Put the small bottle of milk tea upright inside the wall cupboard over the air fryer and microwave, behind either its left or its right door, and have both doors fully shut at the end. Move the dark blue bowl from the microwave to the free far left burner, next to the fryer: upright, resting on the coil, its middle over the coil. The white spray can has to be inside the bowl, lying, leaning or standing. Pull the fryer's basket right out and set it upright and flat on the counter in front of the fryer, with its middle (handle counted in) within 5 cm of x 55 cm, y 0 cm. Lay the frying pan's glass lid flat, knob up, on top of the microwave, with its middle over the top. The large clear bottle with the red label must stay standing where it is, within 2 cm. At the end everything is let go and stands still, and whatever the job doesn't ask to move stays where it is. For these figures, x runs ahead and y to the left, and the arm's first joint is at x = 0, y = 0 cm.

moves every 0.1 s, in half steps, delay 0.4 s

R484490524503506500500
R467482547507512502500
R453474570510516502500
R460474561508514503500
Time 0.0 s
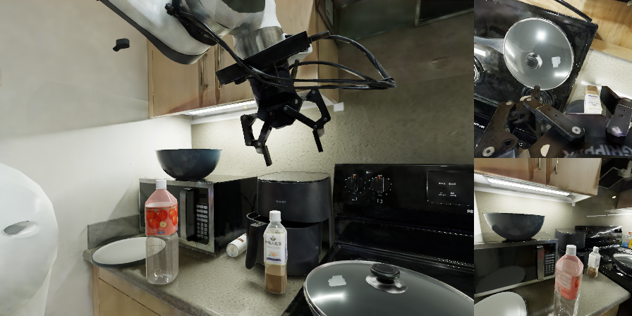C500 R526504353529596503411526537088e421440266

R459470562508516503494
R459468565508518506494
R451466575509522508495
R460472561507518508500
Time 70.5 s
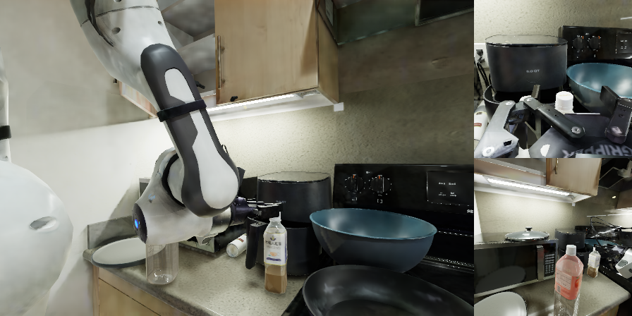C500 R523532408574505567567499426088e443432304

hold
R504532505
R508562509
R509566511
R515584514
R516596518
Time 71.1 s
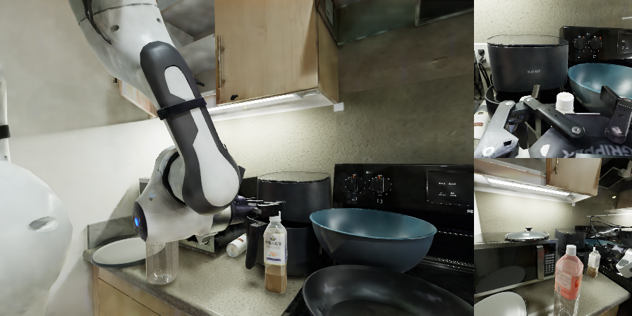C500 R523532408574505567567500426088e443432304

R516578521
R518586524
R518584527
R517574525
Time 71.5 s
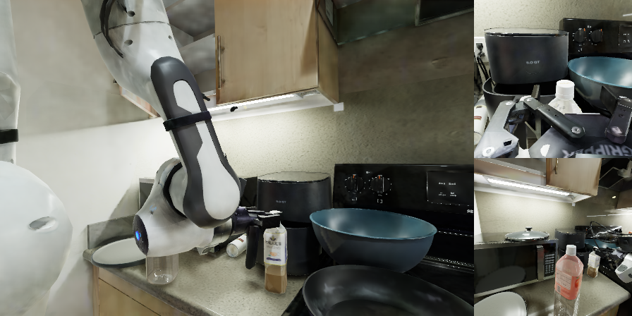C500 R523540408574506567567500426088e447433310

R518572524
R517564522
R516556521
R514546519
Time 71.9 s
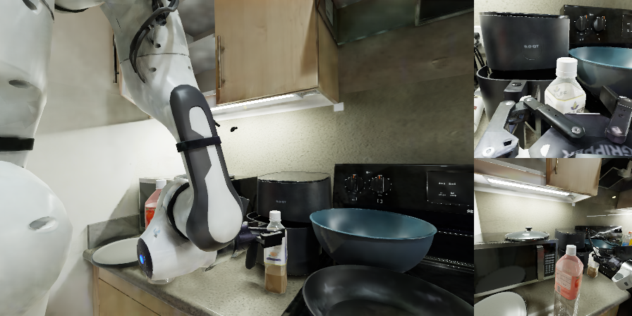C500 R524550409574506567567500426088e454437321

R511540519
R510534518
R509530516
R507528515e507526544
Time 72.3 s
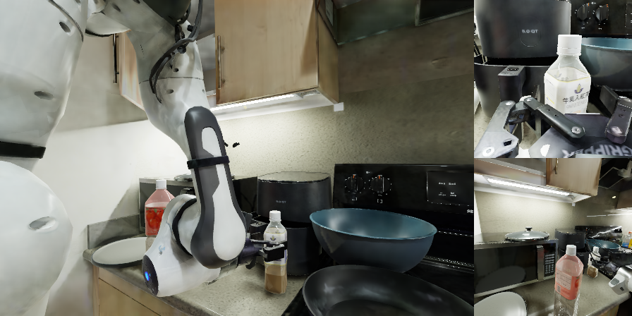C500 R526558410574507567567500426088e460441329

R506528513e504526544
R505528514
R500522516
R502518514
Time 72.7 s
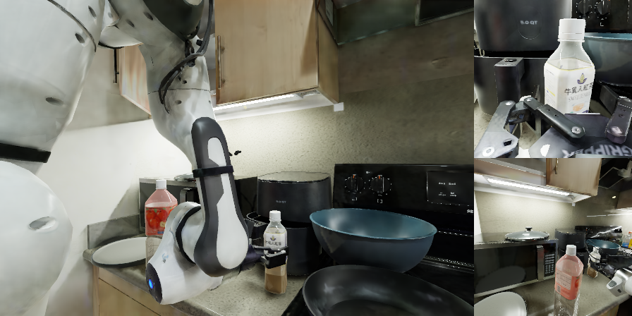C500 R527562411574507567567500426088e463444333

R502512511
R501508510
R498506510
R498506510
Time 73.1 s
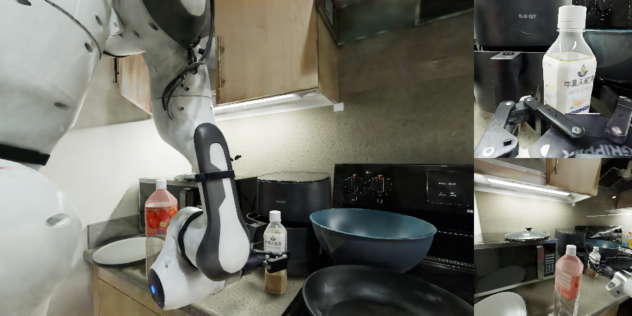C500 R528565412574507567567501426088e463445336

R498506510
R500506506500500497460
R501504502502500499460
R502502499500502500460
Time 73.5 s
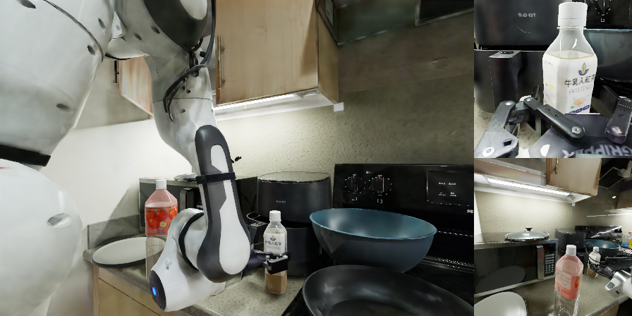C500 R528565412574506567567500426088e463446337

R503498497500502500460
R502498499500500500460
R502498499500500500460
R502498499500500500460
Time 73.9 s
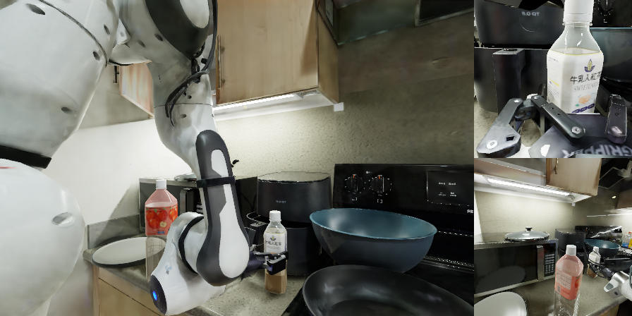C500 R528566413573505568568500427071e464447339

hold
hold
hold
hold
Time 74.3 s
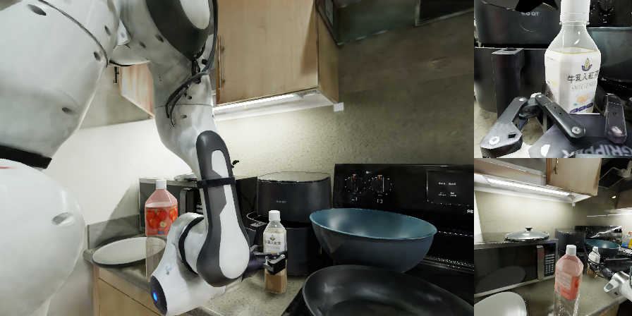C500 R528566413573505568568500427067e463447338

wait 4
R495460497
R492424494
R494382490492508497490
R496350483484514490490
R493340482471524488490
R482342489464528489490
R457350506461522494490
R439356527460514500490
R427364553467504505490
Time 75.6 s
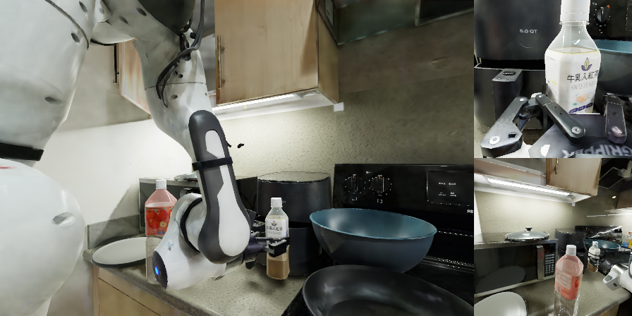C500 R530555414577506564564496423066e458441329

R422370568473496508490
R423382585480490507490
R427392596484486503490
R426400601489482502490
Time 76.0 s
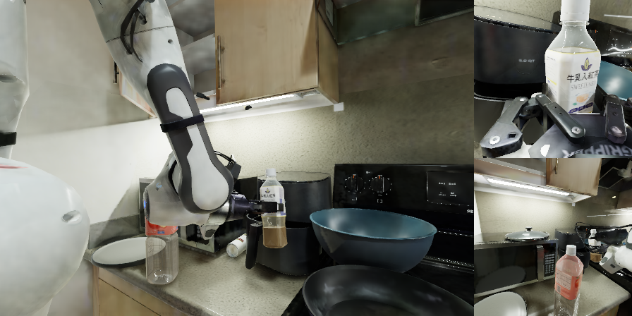C500 R526534416584516552554481418066e447434311

R423404604490480504490
R421404601491478502490
R417400599493478501490
R413396595496476501490
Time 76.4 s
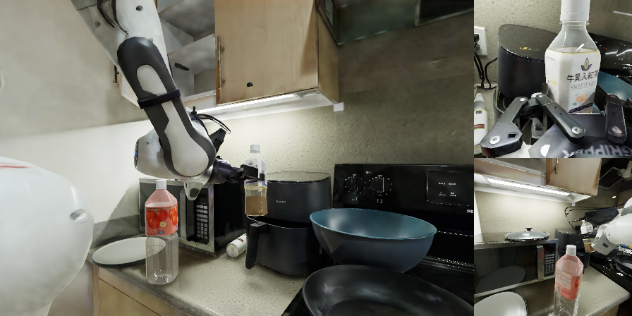C500 R515516428581523554558477422066e441432302

R409394590496476501490
R406392584497476500490
R404390578497474500490
R403388574499474498490
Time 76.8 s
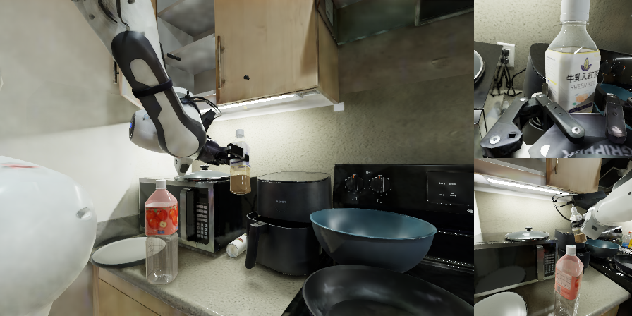C500 R503502443575526561566478429066e440432302

R402388570499474498490
R405384567502474499490
R406380566503474500490
R413374568505474503490
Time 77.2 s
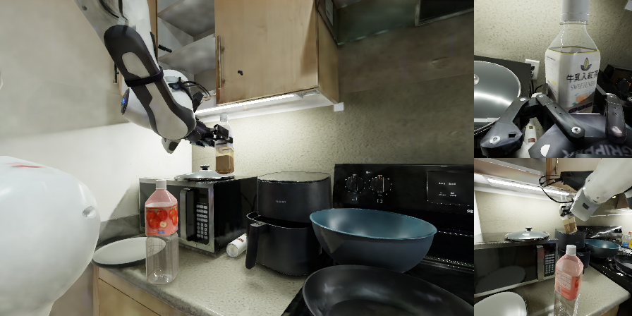C500 R489486455566526570575480437065e440432302

R419372568505474506490
R430368572508476509490
R438366575509476511490
R451362577513478512490
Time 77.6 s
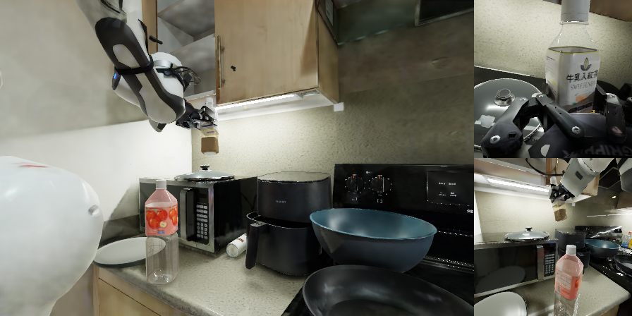C500 R475469464557525578582482446065e439432302

R461360580515478514490
R471356579516478512490
R475354578518478508490
R482352580518480503490
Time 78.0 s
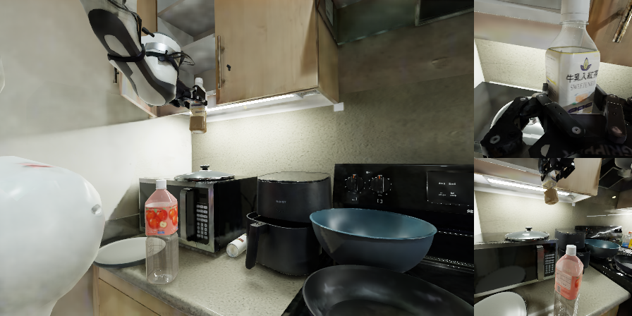C500 R465449471547523585588491454065e439432303

R486352581519482497490
R493352583518484490490
R498354586518486484490
R498398571514490485490
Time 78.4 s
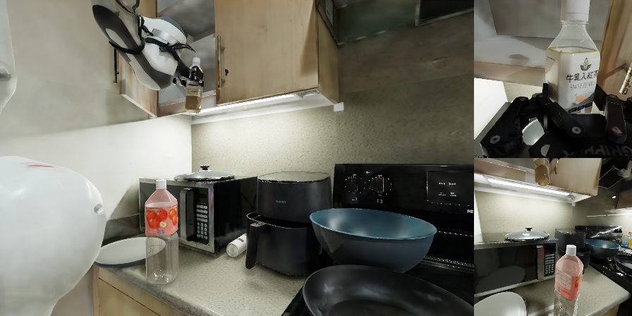C500 R461427478537518591593502462065e441433309

R498440555509492489490
R494474542505494493490
R492488531502494496490
R493492522
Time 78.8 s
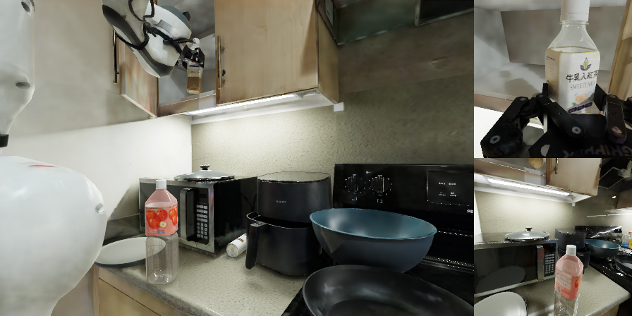C500 R461406485532509594595502468065e444435317

R493492517
R493494514
R495498510
R498500507
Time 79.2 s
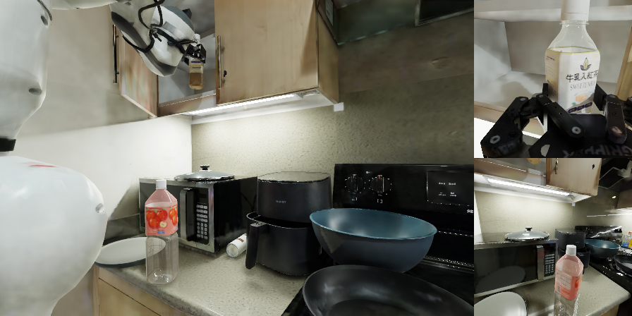C500 R461401490530506595595501470065e445436323

hold
hold
hold
hold
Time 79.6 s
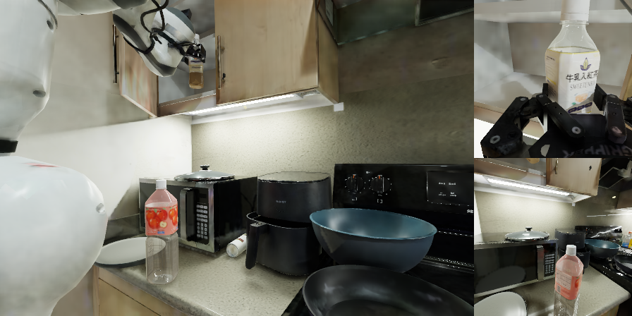C500 R460400491529505596596500471065e445437325

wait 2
R502500496
R502500496
R502500496
R502500496
R506504513
R512506532
R515508548
R517510559
R518508566
R518502566
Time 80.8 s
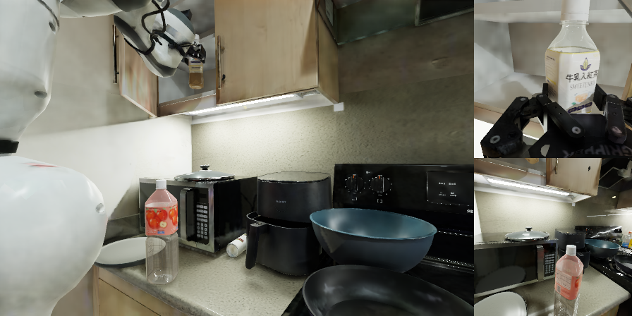C500 R460400492529505596596500471065e446438326

R517498562
R516496561
R513498558
R512496556
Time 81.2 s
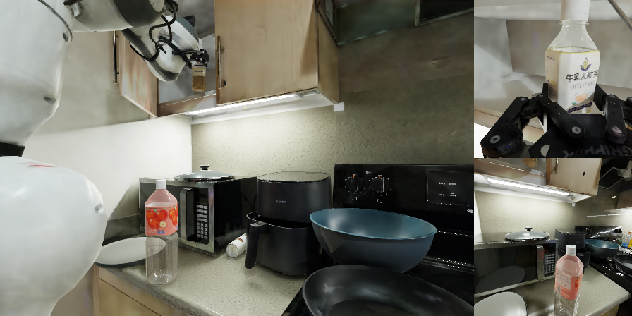C500 R462402498528505596596500472065e447440332

R512496553
R511498549
R507498539
R505498533
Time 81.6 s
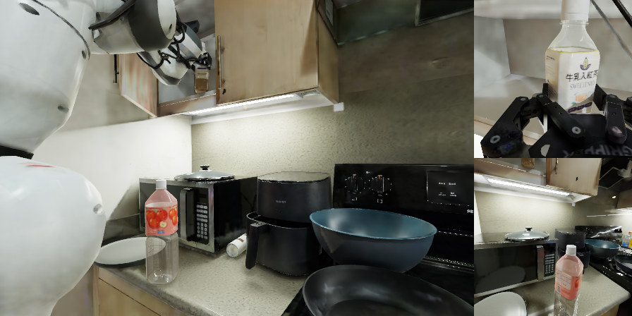C500 R465402505528505596596500472065e449445340

R502498530
R501498528
R500502527
R498506528
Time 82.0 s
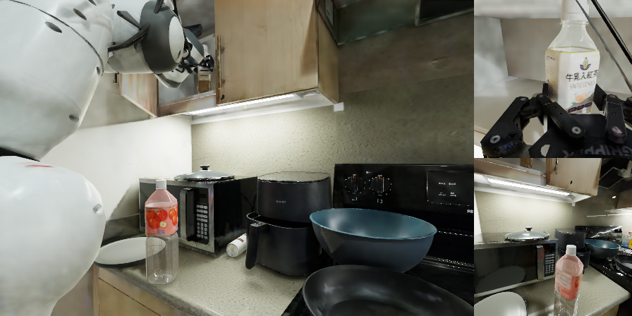C500 R467402510528505596596500472065e450450347

R497508524
R493506519
R491504514
R488504511
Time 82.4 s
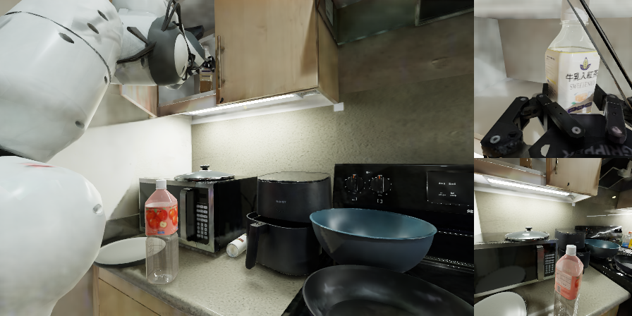C500 R468402513528505596596500472065e451454351

R487504509
R485506507497502500523
R485504507497502500523
R488504505498500501523
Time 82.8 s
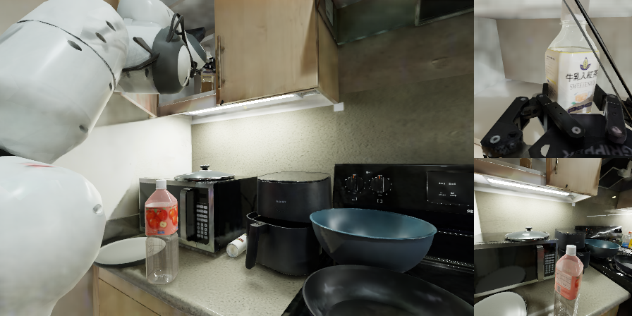C500 R469402514528504596596500471065e452457354

R495506504500500500517
R503508503500502500508
R507506502
R506504500
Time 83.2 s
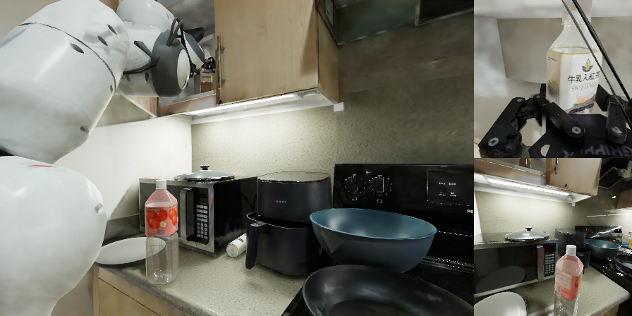C500 R468402515529505596596500471075e451457355

R504500499
hold
hold
hold
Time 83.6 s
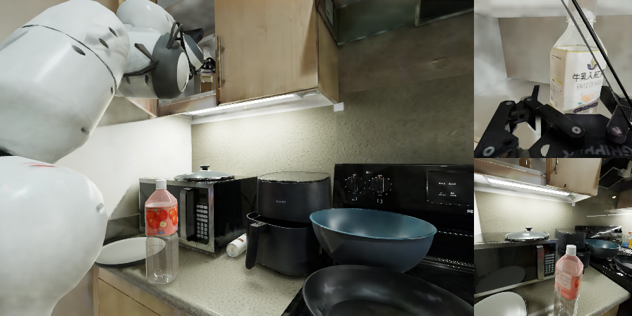C500 R467403516529505596596500471088e451458355

hold
hold
hold
hold
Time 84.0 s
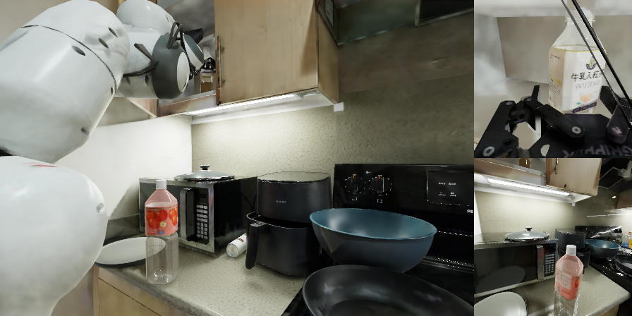C500 R467403516529505596596500471088e451458356

hold
R495500486
R490500474
R486500459
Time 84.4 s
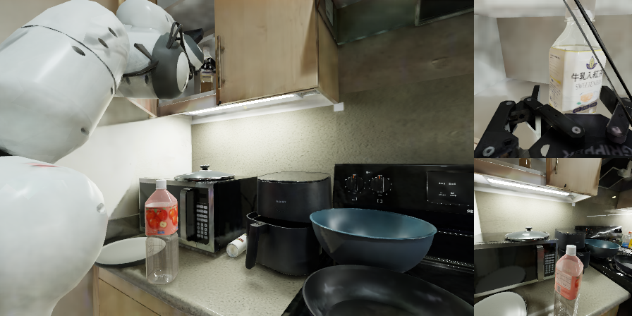C500 R467403516529505595596500471088e450458356

R480504446
R478508435
R477512425
R475518416494496500500
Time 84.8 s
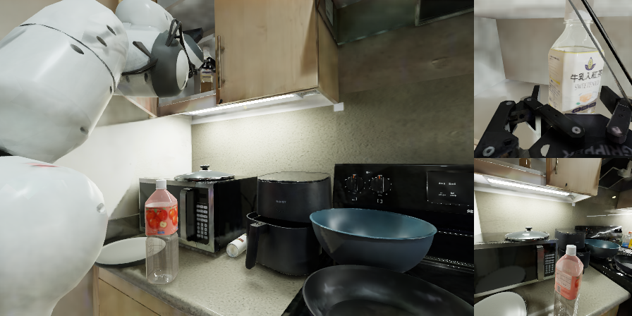C500 R467402515530504595595501470088e450457354

R474522409494496500500
R466522400493498501500
R459520392494498502500
R466522413494498502500
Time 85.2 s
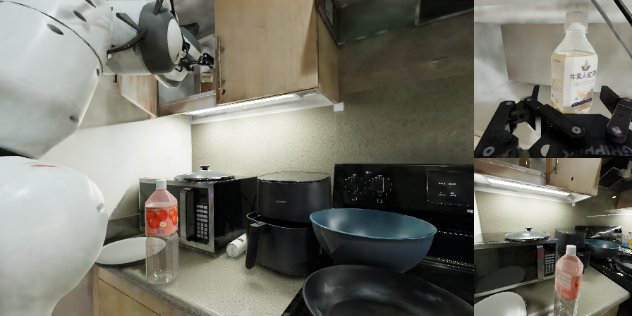C500 R464400509530503595595501470088e449449346

R470532407494498505493
R474544403494498508493
R480546419494498508494
R478548411494498511491
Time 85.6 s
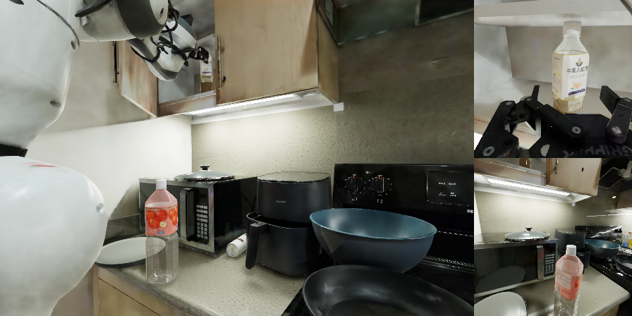C500 R460399498531503595595501469088e447441333

R474550403495500512491
R470550404496500514492
R469554397496500514490
R472560392495502515489
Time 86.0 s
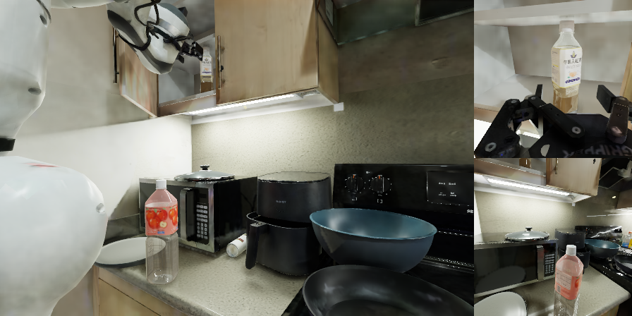C500 R457400488531505595595505469080e444436321

R472564392495502515491
R471568390495504515489
R468572390495504515489
R465576390495504512491
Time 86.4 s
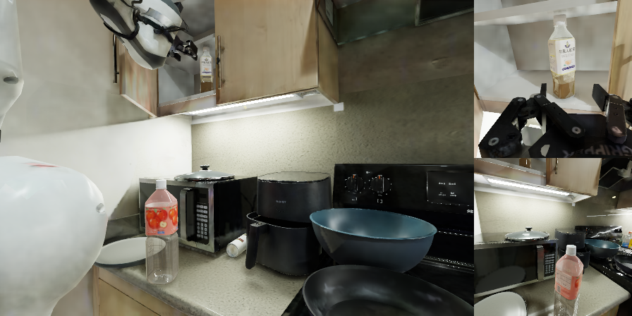C500 R454403477532507594594512467065e441433309

R471566412495504510500
R463568415494502508489
R455570418494502505489
R445574415494502505489
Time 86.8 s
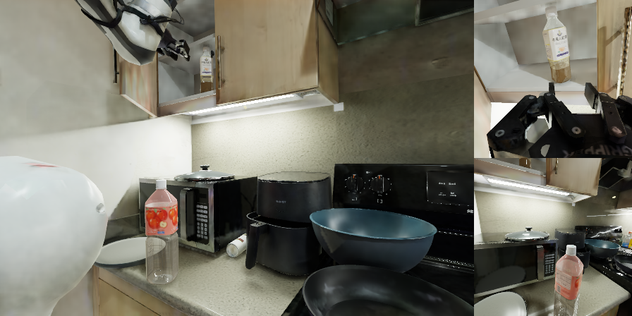C500 R451408464533510594592520466049e438432296

R453566427493502504500
R447564430493502501490
R440562431494500500490
R428566430493498498490
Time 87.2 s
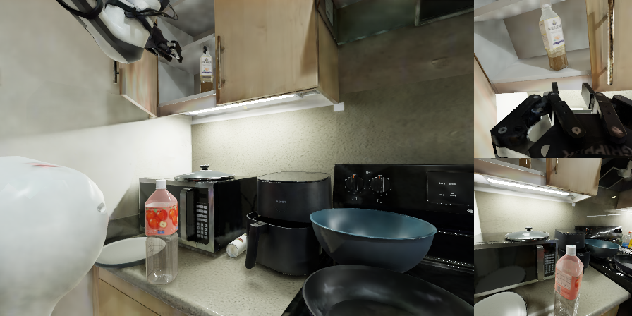C500 R447414454533512594590525465039e435433285

R440560441495498497500
R436556445495498494492
R430554447495498491492
R417556448492496488492
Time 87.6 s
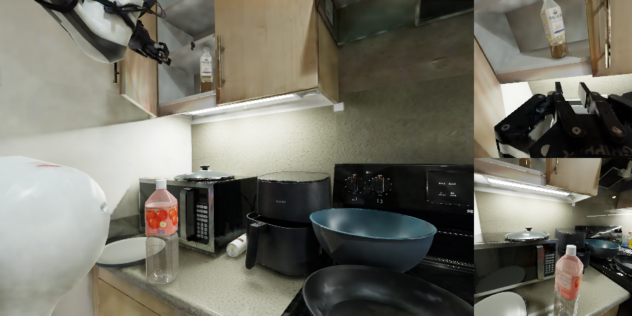C500 R439419445533514593590526465029e433435276

R432550456494498490500
R429546458494496487493e480520459
R426544458494496487493
R417548456494494484492
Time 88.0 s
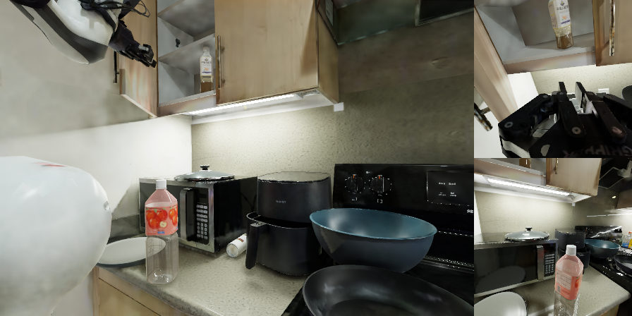C500 R430424439531515594591525466020e432437269

R433544463494496487500
R432548461493496485492
R429550461491496484492
R418554458491496481493
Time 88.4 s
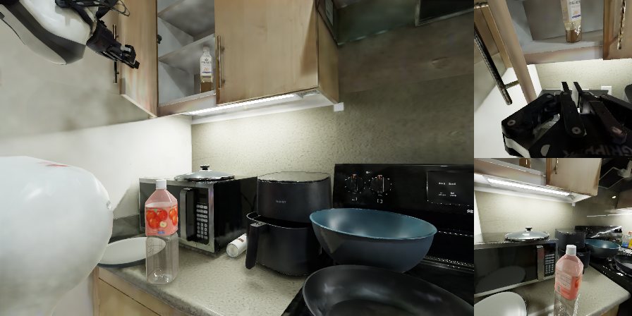C500 R419426434529514595593520468012e431439265

R436548466491496484500
R437552489491498481495
R440558513490498479495
R441560527490498479495
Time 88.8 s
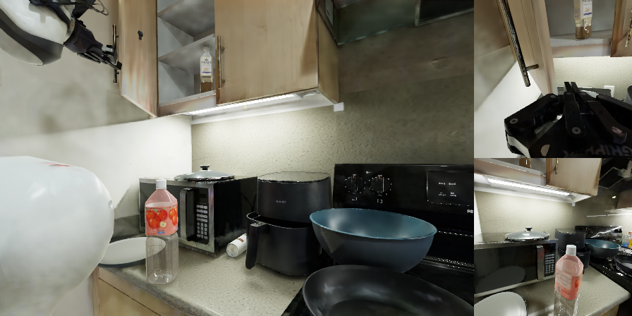C500 R408429429527514595595515471004e430440262

R455556558490500482500
R469546583491500487500
R481536588492500491500
R486536600492500494500
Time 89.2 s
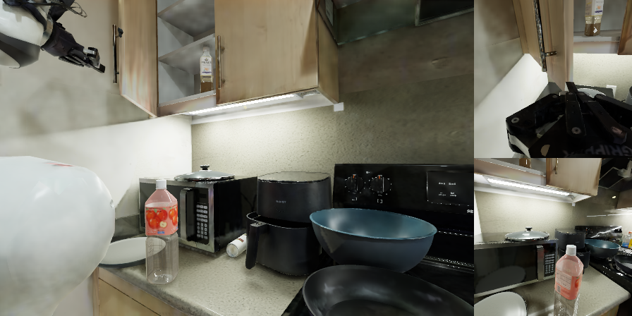C500 R398433427526514596596508473000e429441261

R489538606493500495500
R486536594495500497500
R508530570495500497500
R530522543
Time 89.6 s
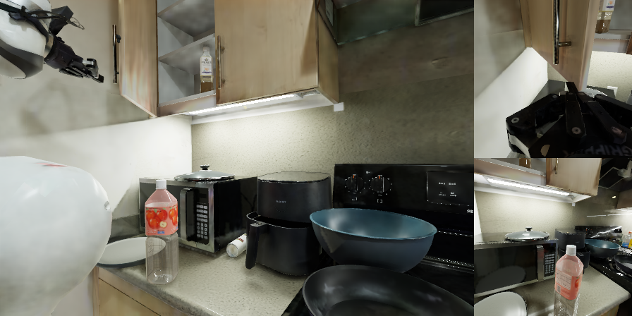C500 R394438435527515595596503472000e426438269

R556516525496502495500
R573514513497502497500
R558516508
R566522509496502495500
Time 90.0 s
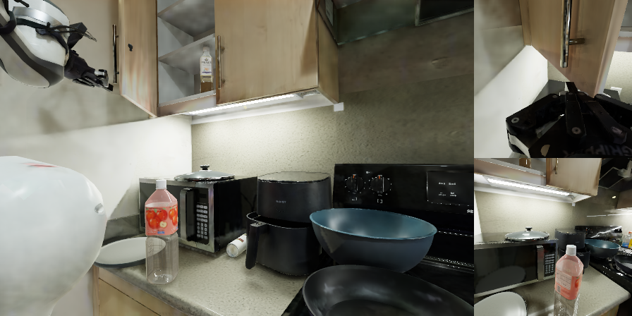C500 R396441446528516595596502471000e425435279

R576524508495502494500
R569526506495502494500
R577526510495502494500
R583526513496502493500
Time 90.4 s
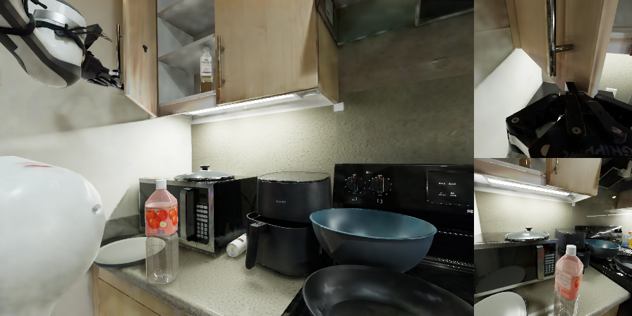C500 R406440449531516594595503468000e426435281

R571528512496500493500
R574528518495500494500
R576530524495500497500
R565530526495500497500
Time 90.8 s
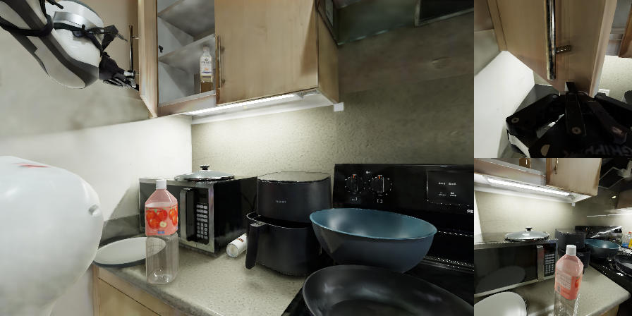C500 R417439451534516593594503465000e427434282

R569528533
R570524540496500498500
R558520542
R562518550496500498500
